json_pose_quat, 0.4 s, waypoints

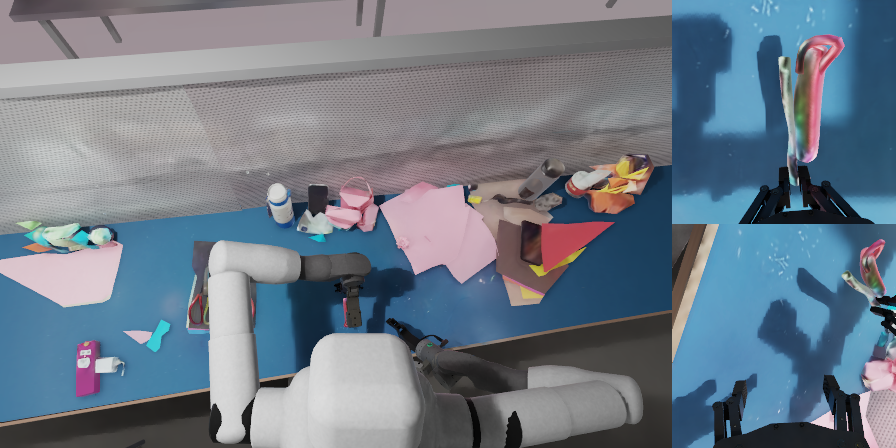R 218 -142 75, 47 40 -79, 60 52 61, 72. L 342 8 62, 0 0 -100, -15 99 0, 9. Camera 56 57 1256, 40 0 -92, 2 -100 1
{"right": {"position": [0.218, -0.142, 0.075], "rotation": [0.136, 0.394, 0.860, 0.295], "gripper": 0.072}, "left": {"position": [0.342, 0.008, 0.062], "rotation": [0.002, -0.074, 0.997, 0.001], "gripper": 0.009}}

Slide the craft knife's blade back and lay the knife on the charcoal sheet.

{"right": {"position": [0.214, -0.143, 0.076], "rotation": [0.134, 0.397, 0.861, 0.289]}, "left": {"rotation": [0.002, -0.075, 0.997, 0.001], "gripper": 0.000}}
